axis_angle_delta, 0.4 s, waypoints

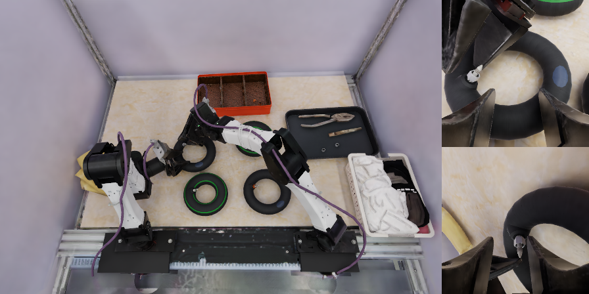R 382 192 65, 38 61 -69, -8 -73 -68, 39. L 308 195 53, 56 -82 -11, -82 -57 2, 50. Camera -160 10 979, 48 4 -88, 1 -100 -4

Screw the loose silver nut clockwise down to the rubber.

right position: -0.9 0.3 -1.2; rotation: -0.41 -0.58 0.71 43.4; gripper: 3.9
left position: -1.3 -0.2 -2.2; rotation: -0.03 0.99 -0.15 7.1; gripper: 5.0
